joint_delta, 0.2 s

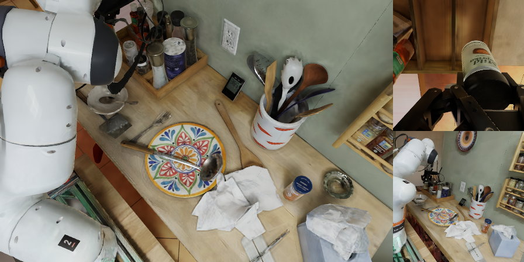R joints 27 41 28 -79 -14 124 -38, 487 580 138, -2 16 -99, -100 -3 2, 50. Camera 157 -259 824, 34 35 -87, 73 -69 1

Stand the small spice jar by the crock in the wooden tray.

R508521489497492535510460
